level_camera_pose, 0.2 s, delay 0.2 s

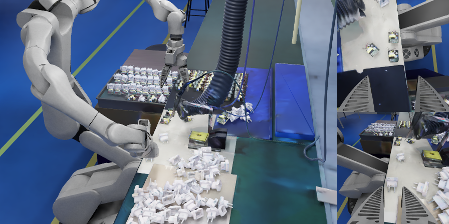R -78 1013 1516, 9 68 73, 99 -1 -11, 47. L 30 953 2001, -2 100 -8, -95 1 31, 119. Camera 1066, 0 48 88, 100 0 0
R481753629509568573599499489047 L507738750498600492405501531119

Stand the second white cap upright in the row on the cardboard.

R481753630508567573599499490047 L508738750498600491405501531120
